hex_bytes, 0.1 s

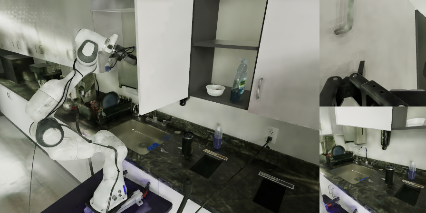R -86 203 1068, 89 44 10, -11 0 99, 87. Camera 1048, 0 38 92, 100 0 0

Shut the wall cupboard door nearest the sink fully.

8007FC7FA800800800008
